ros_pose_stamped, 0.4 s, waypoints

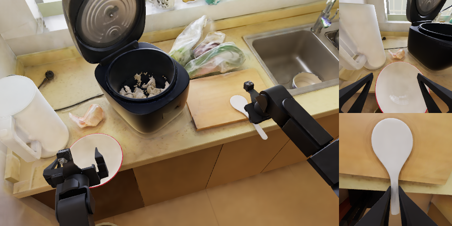R 485 -346 36, 18 -1 -98, 13 -99 4, 16. L 449 239 146, 94 1 -34, 1 -100 -1, 99. Camera 113 71 773, 54 -15 -83, -27 -96 0
right_pose: {position: {x: 0.4852, y: -0.3458, z: 0.0362}, orientation: {x: 0.994, y: 0.065, z: 0.089, w: 0.012}}
right_gripper: {position: 0.0162}
left_pose: {position: {x: 0.4491, y: 0.2392, z: 0.1464}, orientation: {x: -0.820, y: 0.000, z: -0.572, w: 0.004}}
left_gripper: {position: 0.0992}

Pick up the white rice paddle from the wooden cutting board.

right_pose: {position: {x: 0.4833, y: -0.3429, z: 0.0341}, orientation: {x: 0.994, y: 0.066, z: 0.089, w: 0.008}}
right_gripper: {position: 0.0135}
left_pose: {position: {x: 0.4491, y: 0.2394, z: 0.1464}, orientation: {x: -0.820, y: -0.001, z: -0.572, w: 0.004}}
left_gripper: {position: 0.0989}
